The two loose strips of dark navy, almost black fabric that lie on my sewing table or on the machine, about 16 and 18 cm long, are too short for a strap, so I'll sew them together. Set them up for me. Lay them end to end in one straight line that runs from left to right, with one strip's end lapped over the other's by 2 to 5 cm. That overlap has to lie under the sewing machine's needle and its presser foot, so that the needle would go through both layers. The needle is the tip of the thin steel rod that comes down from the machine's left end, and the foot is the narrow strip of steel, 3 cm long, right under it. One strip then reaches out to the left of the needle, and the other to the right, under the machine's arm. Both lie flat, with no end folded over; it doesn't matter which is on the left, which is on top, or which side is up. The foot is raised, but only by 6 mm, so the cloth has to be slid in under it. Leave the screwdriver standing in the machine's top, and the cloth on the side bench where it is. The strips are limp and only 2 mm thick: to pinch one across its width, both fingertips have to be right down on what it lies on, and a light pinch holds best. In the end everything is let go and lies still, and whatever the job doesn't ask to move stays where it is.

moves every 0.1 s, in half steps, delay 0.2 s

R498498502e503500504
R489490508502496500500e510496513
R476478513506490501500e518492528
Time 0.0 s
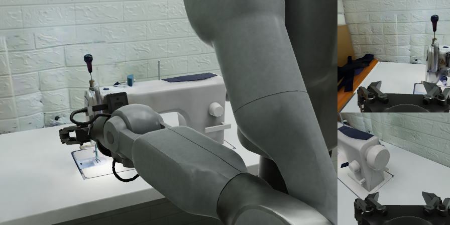C521 R592590566426558535543500590090e651571451 L448590473446530579583502556090e541569341

R464466519508486501500e528486543
R455458524508484501500e536480556
R443450524510478501500e542472571
R432446521512474498500e546464585
R422442519512472498500e547454595
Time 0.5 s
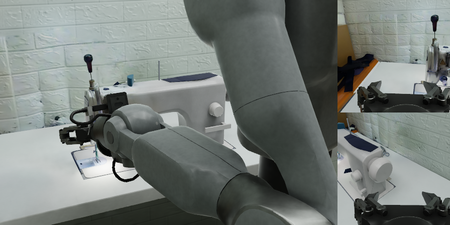C521 R583581570422554531534495594090e657567460 L448590473446530579583502556090e541569341

R413440512510468499500e546444605
R407440502510466497500e542432615
R404442495509466493500e536420620
R401448485507466491500e527408624
R400456475505464491500e517396627
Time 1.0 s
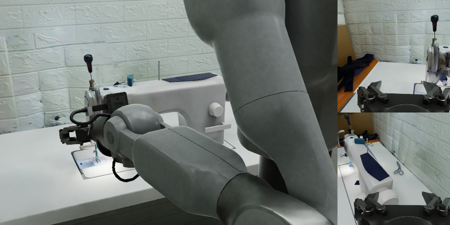C521 R561566572415551514508487599090e667554484 L448590473446530579583502556090e541569341

R401466467503464490500e505384626
R406476460500468486500e490376622
R411486453500470482500e475368616
R419496450499472478500e460362610
R427506451499474476500e445356600
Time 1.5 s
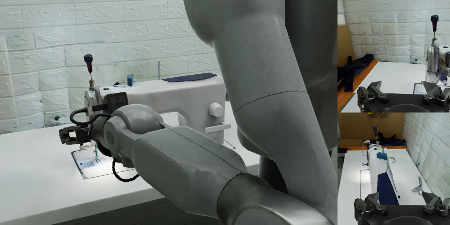C521 R535555564418557491479486597090e668528514 L448590473446530579583502556090e541569341

R433512455499478476500e431354588
R442522455499482474500e419358573
R452530460500486472500e409360559
R460532469502488471500e399364546
R465534477504492473500e393372533
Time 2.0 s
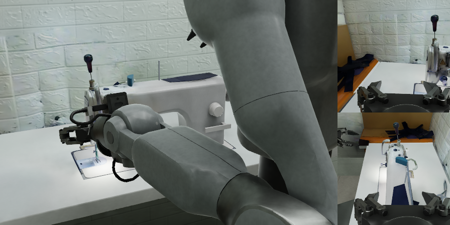C521 R517557552433570474460496592090e653494535 L448590473446530579583502556090e541569341

R474538483506496473500e390382519
R480538489508496473500e390392507
R484534498511498474500e391404497
R486534502511500476500e393416488
R491532505511502478500e401428483
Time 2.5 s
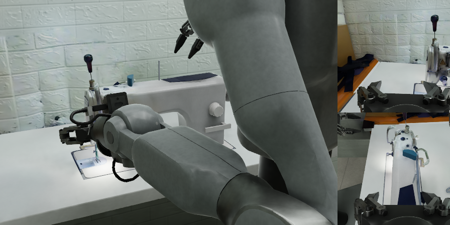C521 R509565547451583474457502590090e628465541 L448590473446530579583502556090e541569341

R493528509511502480500e410438478
R495522511510502485500e420450476
R496518513510502487500e432460477
R498514514509502489500e445470479
R497510510507502493500e459478483
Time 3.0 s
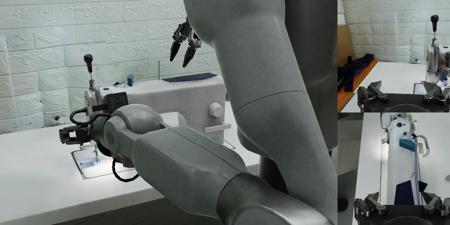C521 R506571548464591482459502591090e607450537 L448590473446530579583502556090e541569341

R499508508505502495500e477488491
Re491496495
hold
hold
hold
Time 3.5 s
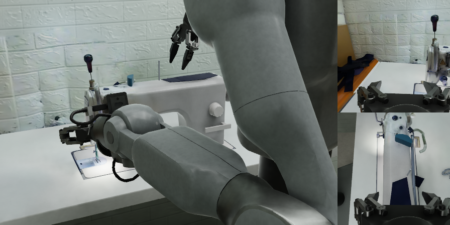C521 R505573549468594487461500592090e599445534 L448590473446530579583502556090e541569341

hold
L508508511496504499493
L515518524493506495493
R498504500500500500494 L528530545489510491481
R498506500500500500494 L536540558482514488484e434528523
R498506500498500500491 L544548573480518487473e416536536
R496506501498500502494 L551552582478522487480
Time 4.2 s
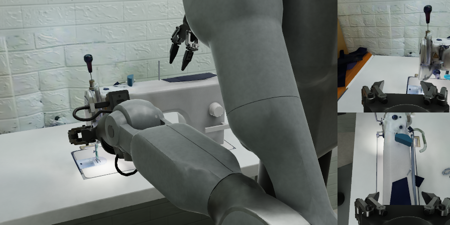C521 R505574549468594487461500592087e599446535 L452596479452539579586501551075e535572344

R496508499500500502491 L556558583478520487487
R498508498500500500494 L554556584481518492500
R499508494498500500491 L555562579479520495500
R497508496500500500494 L557566575477520495500e308468574
R498508498500500500491 L553564580477520497500
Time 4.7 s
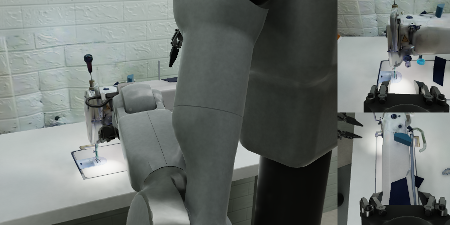C521 R505575550467594487461500592074e598447535 L466610499471558576593499536051e505577356

R498508498500500500494 L549562582479520497500
R498508498500500500491 L540560585475520497500
R496508499498500500493 L536558588471522498500e381434663
R498506498498500500492 L521546580474520501500e408428654
R498506498500500500495 L509540569478516503500
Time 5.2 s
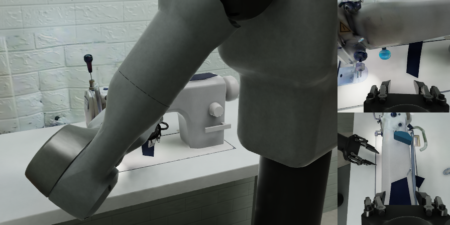C521 R504578550468594487461500592062e597448536 L482627520489574566598497519051e469569382

R498504498 L504532548484510502500
R498502498 L500524532488506502500e479460569
L498514514494502501500e487474536
L493502507
L498504498
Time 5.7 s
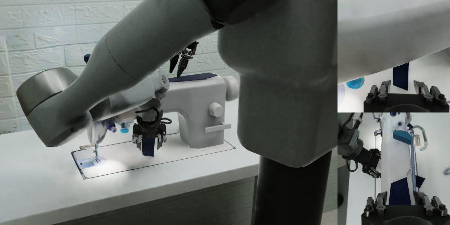C521 R504579550468594487462500592056e596448537 L486635534496583555600499509051e457557410

hold
hold
R500506498500500500494 L496508501498502500495
R500510498500500500494 L496514503498502500495
R502510498 L494510503e484472518
R502508500 L500510502e479466521
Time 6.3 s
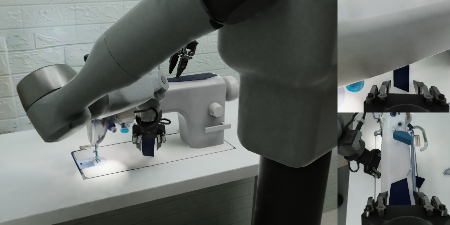C521 R504579549467594487462500592053e596449537 L485636534496584554600499508048e456555411

R500510500 L494508503
R500508500 L496508499
R500506500 L500506500e486474516
R500506502 L500508502e483466521
R500508502 L496508503
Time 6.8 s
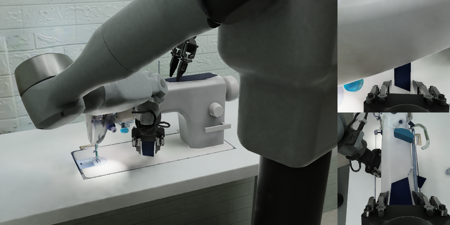C521 R504581549468594486462500592051e595450538 L485639534496584554600499508047e453551414

R500508502 L498510498
R500504502 L499510496e493484509
R502504500 L499510496e493484509
R504502499 L499510494
R504502499 L501508492
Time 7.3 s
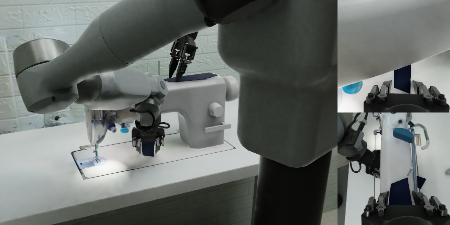C521 R503582549467593486462500592051e595450538 L485639536496583555600499508047e451546418

L501508492
L501508492
L501508492
L501508492
L501506490
L502502488
L502500488e489476508
L501502494e488470514
L499506496
R504502499500500500495 L502506498500502500495
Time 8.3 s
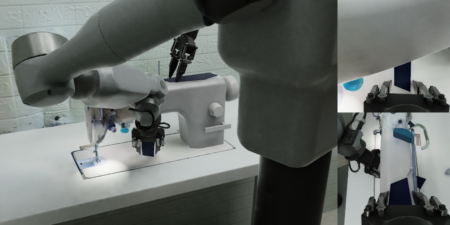C521 R503582549467593487461500592051e595450538 L485639534496584555600499509047e450543419

R504502499500500500495 L502506498500500500495
R504502497500500500495 L502506498498500500495
R504502497500500500495 L503506496498500498495
R504502497498500500495 L503506496498500498495
R504502499500500498495 L503506496500500498495
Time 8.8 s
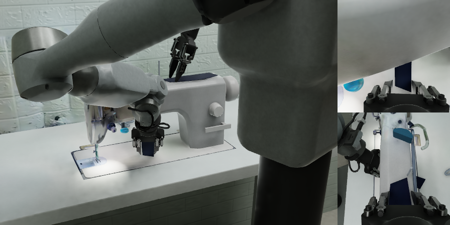C521 R503582549467593487461499592046e595450538 L484639535495583555600500508041e449542420

R504502499500500498495 L503506496500502498495
R502502500500500498495 L505506495498502500495
R502502500500502500495 L505506495498500500495
R504502499500502500495 L505506495498500498495
R504502499500500500507 L505506495498500498495
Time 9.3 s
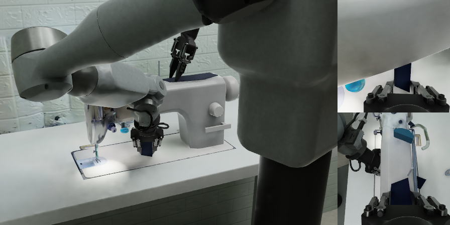C521 R503582549467593487461499592042e595450538 L484639535496583555600500508035e449542420

L505506495498500498495
L505506495498502500507
L505506495
L505506495
L505506495
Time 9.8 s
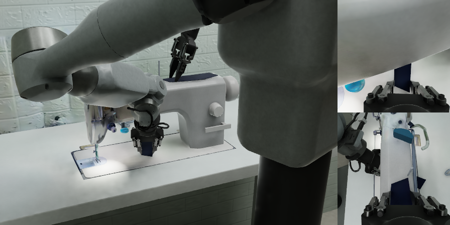C521 R503582549467593487461499592042e595450538 L484639535496583555600500508034e449541420

L505506495
L505506495
L505506495
L505506495
R502494500 L503494496
R502484500 L502482498
R506474503 L500482486
R507466507 L499486476502502500500e482470488
R516452512 L498492452502506500500e474464471
R520438513 L495492436502508502500
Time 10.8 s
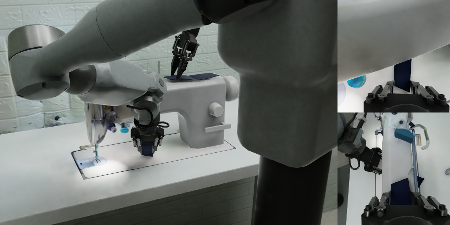C521 R505579549467594486461500592042e597448537 L485638532497584554600499507034e448540417

R529424520 L479494422502512500500
R538420525 L469492417502516500500
R544420530 L439492423500516502500
R546422528500504502500 L435492434500520500500
R552426515500502502500 L416492449502522502500
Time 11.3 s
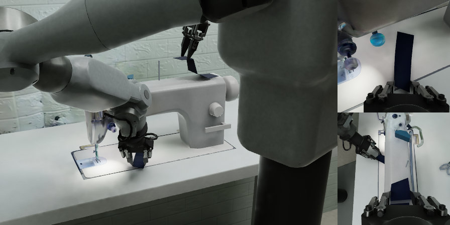C521 R514564553468594486461501592042e608442531 L479638513502584554600499497034e441531403

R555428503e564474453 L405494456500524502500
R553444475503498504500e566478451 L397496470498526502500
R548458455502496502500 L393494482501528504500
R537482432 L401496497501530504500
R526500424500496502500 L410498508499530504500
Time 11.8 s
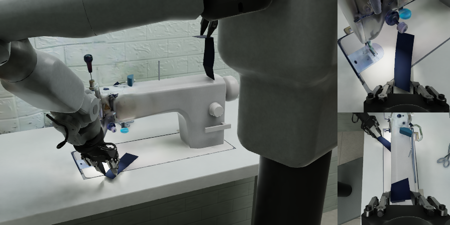C521 R528550552468594486461500592042e623437521 L460637500517584551596498472034e437520392

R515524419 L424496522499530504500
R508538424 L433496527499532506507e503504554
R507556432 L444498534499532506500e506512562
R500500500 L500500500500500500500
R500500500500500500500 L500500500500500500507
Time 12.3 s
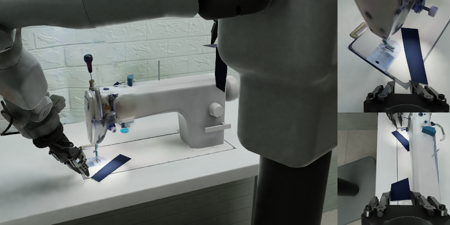C521 R533555534468594486459499591042e632436515 L444638501530586542583499444030e437516400

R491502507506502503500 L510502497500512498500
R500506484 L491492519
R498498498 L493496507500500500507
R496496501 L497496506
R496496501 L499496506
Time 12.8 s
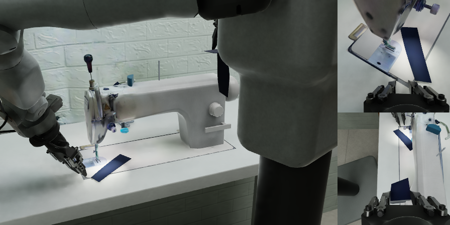C521 R533557533468594486459499591042e632437516 L443638501531586540581498441027e437517403

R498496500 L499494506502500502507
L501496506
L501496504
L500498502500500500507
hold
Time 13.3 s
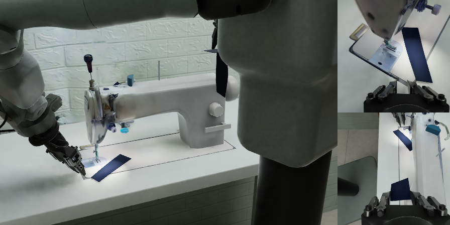C521 R533557533468594486459499591042e632437516 L443638502531586541581499441024e437517403

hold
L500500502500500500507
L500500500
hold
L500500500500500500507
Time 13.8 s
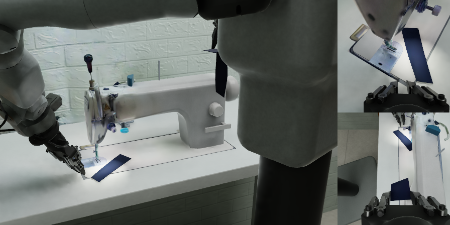C521 R533556533468594486459499591042e632437516 L443638502531586541581499441020e437517403

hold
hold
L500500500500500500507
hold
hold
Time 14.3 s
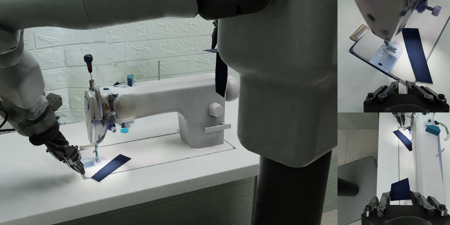C521 R533556533468594486459499591042e632437516 L443638502531586541581499441017e437517403

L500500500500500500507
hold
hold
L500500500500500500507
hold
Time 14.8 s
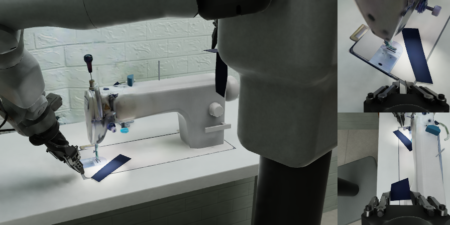C521 R533556533468594486459499591042e632437516 L443638502531586541581499441013e437517403

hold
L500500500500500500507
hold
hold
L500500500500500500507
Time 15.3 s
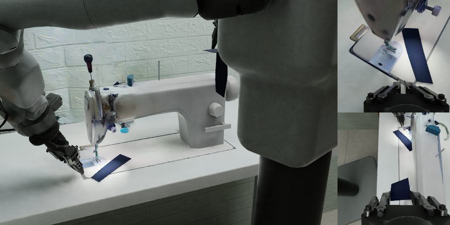C521 R533556533468594486459499591042e632437516 L443638502531586541581499441010e437517403

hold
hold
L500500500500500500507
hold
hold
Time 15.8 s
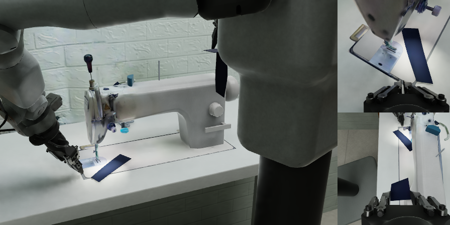C521 R533556533468594486459499591042e632437516 L443638502531586541581499441007e437517403

L500500500500500500507
hold
hold
L500500500500500500507
hold
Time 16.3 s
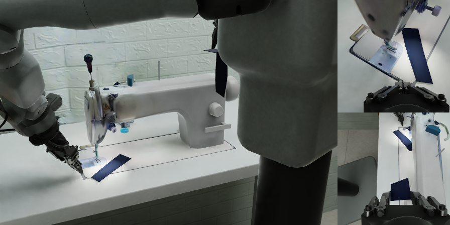C521 R533556533468594486459499591042e632437516 L443638502531586541581499441003e437517403

hold
L500500500500500500507
hold
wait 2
R501514494 L500492500500500500530
R502526486 L500486500500500500530
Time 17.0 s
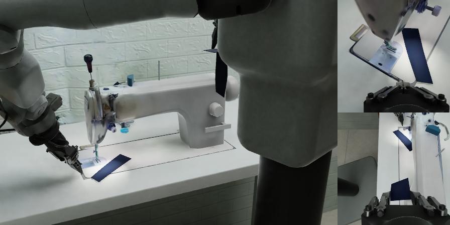C521 R533556533468594486459499591042e632437516 L443638502531586541581499441000e437517403

R508550471 L519488493498488502529
R511566464496500499500 L541494486496478503513
R513588462496502497500 L564496481494480501514
R512602466498504498500 L564494483494480503510
R510608468496504499500 L551498489496486503509
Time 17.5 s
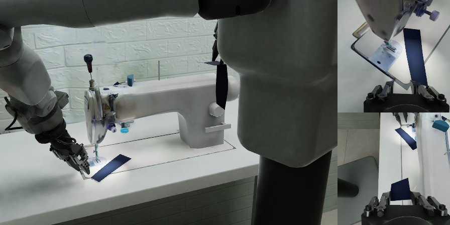C521 R534566529467594487459498591042e630440521 L446636500524588542587499451038e437516398

R509608475496504497500 L537506493498492498505
R497606474497504496500 L518506496
R488604469498504498500 L507504495
R462586459496506499500e422568565
R441572451496508497500
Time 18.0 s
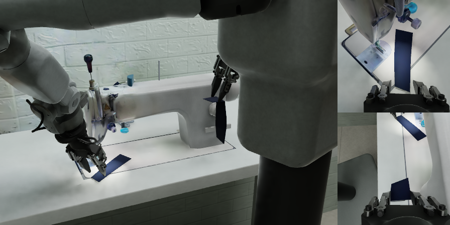C521 R533592525466593489463498593042e618451536 L454636498519589541592499460048e436516395

R425556450498504498500
R422552448498504498500
R419550450 Le499488508
R419552450500500498500 Le497486508
R419554454
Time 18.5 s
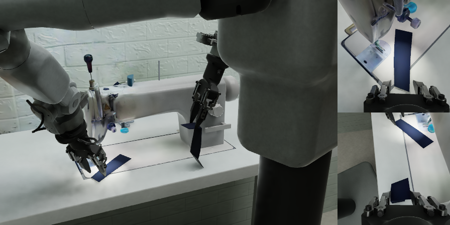C521 R515606515465593490471500596042e595465546 L454636498519589541592499460048e436516395

R419556454500500498500
R420562460
R420566462500500500500
R427572465
R431576465500502498500
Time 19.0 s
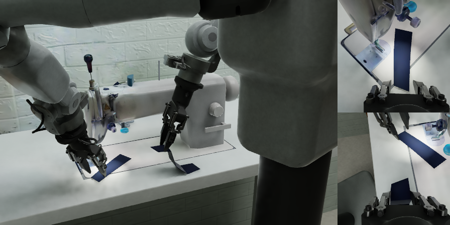C521 R494620506466593491473500596042e569478546 L454637498519589541592499460048e436515395

R435566470 Le499488508
R440552472 Le499486508
R457536480e479558495
R470526484e499554504
R485514492
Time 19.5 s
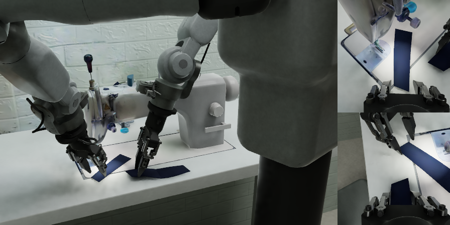C521 R478634500466594491474500597041e552493541 L454636498519589541592499460048e436513397

R494506499
R502502500
hold
hold
hold
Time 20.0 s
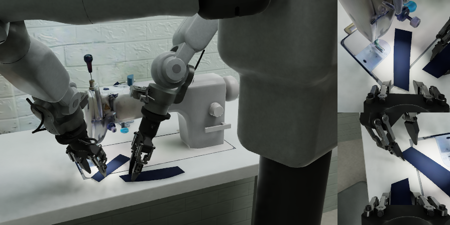C521 R475636498466594491474500597041e552499541 L454637498519589541592499460048e436513397

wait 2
R502502500500498500514 L498504500502500502495
R502500500500498500513 L498510500502500502495
R502500500500500500509 L499512496
Re513516510 L499514496
Re515518510 L498512498
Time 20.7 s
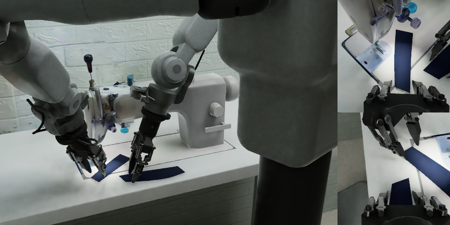C521 R475636498466594491474500596052e552499541 L454637499518589543592500460045e436513397

R500496498 L500512498
R500492500 L497514496
R498492500 L497510496
R496494503 L497506496
R498496500 L499506496
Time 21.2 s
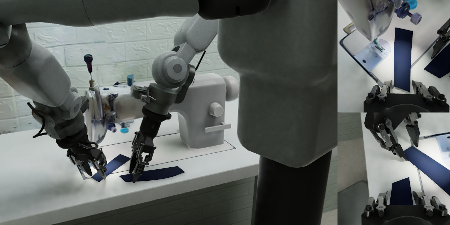C521 R476636498466594491474500597053e553500543 L454639499519589543592500460044e436515398

R498496500 L499506496
R498496500 L499506496
L499506496
L499506496
L499506496
L499506496
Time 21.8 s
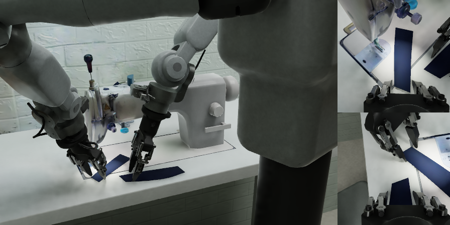C521 R475635498466594491474500597053e554499543 L454639499519588543592500460044e436515398

L499506496
R517478508 L497504494
R536454515 L497500492
R541442523 L497498490
R546450528500500502500 L497502492
R552456529500498502500 L499504496
R557460531e552444513 L500504498
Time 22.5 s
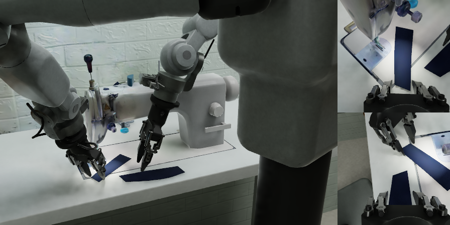C521 R482627500466594490473500596053e561493546 L453639498518589543592500460044e436514397

R559464532500498502500e554444509 L500504498498502500495
R561468534500496502500 L499504496498502500495
R563472534 L499504496
R561474534500498502500 L499504496500500500495
R561474534 L499504496500500500495
